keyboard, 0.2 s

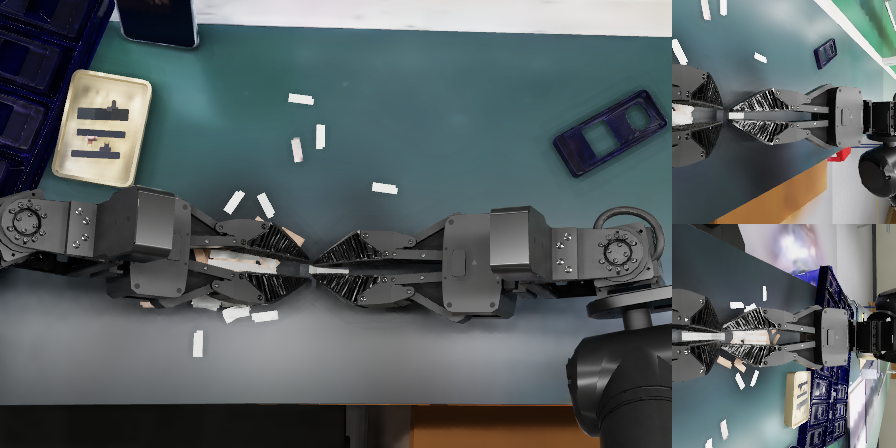R 34 830 113, -89 45 4, 4 0 100, 5. L 7 838 115, 86 51 -4, -4 0 -100, 12. Camera 850, 5 98 18, 100 -5 0

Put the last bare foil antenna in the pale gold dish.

R> a1 x5 L> w1 x10
